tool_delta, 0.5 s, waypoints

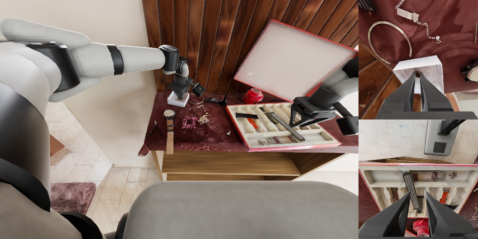R 404 302 275, 1 100 0, -100 1 -7, 34. L 10 351 497, 0 99 17, -57 14 -81, 11. Base. Camera 374, 0 72 70, 100 -1 0

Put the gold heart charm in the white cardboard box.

R500500500500500500501 L502499499501500501515
